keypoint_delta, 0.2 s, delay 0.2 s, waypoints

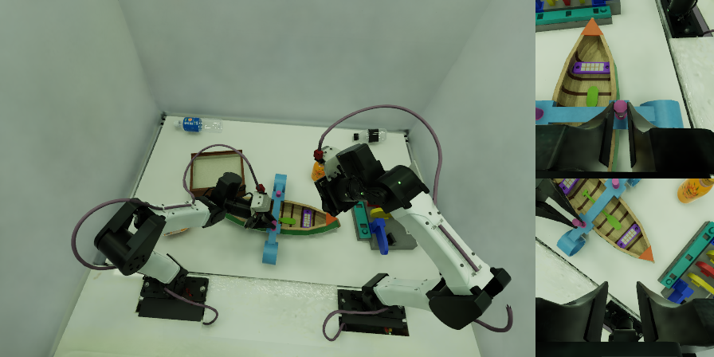R 186 669 379, -34 83 45, 81 0 59, 37. L 36 826 392, 94 29 -14, -15 -1 -99, 15. Camera 944, 2 83 56, 100 -2 0

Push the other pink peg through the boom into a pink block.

R500500500496499498503499503 L499502500502502518498502488
